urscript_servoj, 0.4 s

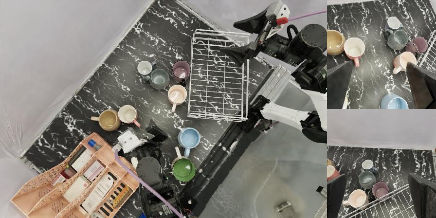R joints -9 61 91 -36 -18 4, 308 -294 456, 98 16 -10, 16 -98 -8, 91. L joints -30 82 97 -39 -4 -19, 354 93 366, 82 -41 -39, -32 -91 27, 79. Camera 278 68 1057, 9 -10 -99, -78 -62 0
servoj([-0.1534, 1.0640, 1.5906, -0.6343, -0.3059, 0.0629]) # right
rq_move(0) # right
servoj([-0.5230, 1.4247, 1.6909, -0.6738, -0.0672, -0.3254]) # left
rq_move(35) # left

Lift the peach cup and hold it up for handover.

servoj([-0.6499, 1.6020, 1.8312, -0.7755, -0.1742, -0.2898]) # left
rq_move(75) # left
